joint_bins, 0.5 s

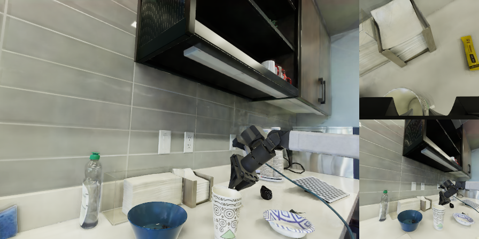R joints 1 128 130 -45 0 24, 578 28 115, 74 2 -67, -26 -91 -31, 25. Camera 166 585 311, 81 -58 7, -58 -81 6

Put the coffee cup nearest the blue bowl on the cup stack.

128 127 126 129 128 128 7
